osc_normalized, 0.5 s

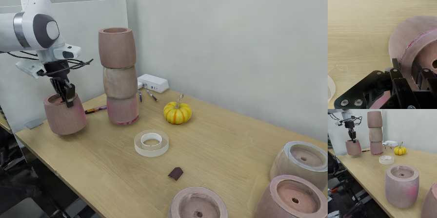R 416 320 164, 1 -3 -100, 8 100 -3, 23. Camera 76 -368 556, 69 50 -52, 59 -81 0

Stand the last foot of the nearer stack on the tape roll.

[0.003, 0.000, 0.002, -0.004, 0.007, -0.005, 1.00]
